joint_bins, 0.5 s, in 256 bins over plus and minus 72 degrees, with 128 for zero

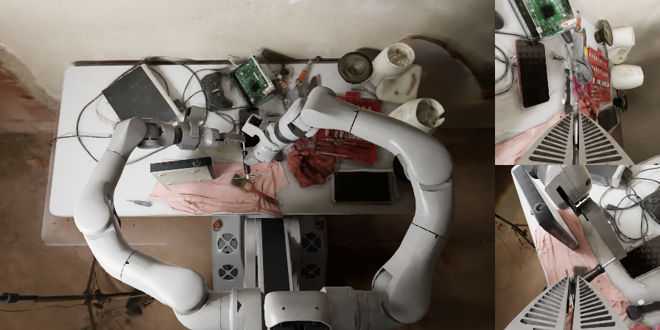R joints 37 -25 -105 -92 118 -63 3, 431 97 209, -8 42 -90, 86 -43 -27, 8. L joints -8 66 93 -82 -126 60 -15, 519 121 155, 14 -80 -59, -9 -60 79, 5. Camera 96 97 1406, 26 0 -97, 0 -100 0

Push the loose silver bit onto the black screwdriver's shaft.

123 117 123 146 140 132 134 0 128 128 128 128 128 128 128 0
